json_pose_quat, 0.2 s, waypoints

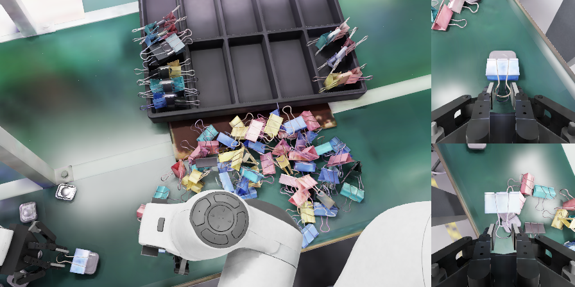R 278 127 157, 11 21 -97, 92 -39 2, 23. L 333 408 45, -22 -52 -82, -90 43 -2, 22. Camera 158 89 936, 36 -10 -93, -27 -96 0
{"right": {"position": [0.278, 0.127, 0.157], "rotation": [0.055, -0.828, -0.548, -0.105], "gripper": 0.023}, "left": {"position": [0.333, 0.408, 0.045], "rotation": [0.244, 0.509, -0.809, 0.167], "gripper": 0.022}}

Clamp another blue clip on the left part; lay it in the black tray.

{"right": {"position": [0.268, 0.181, 0.150], "rotation": [0.082, -0.834, -0.528, -0.136], "gripper": 0.000}, "left": {"gripper": 0.000}}
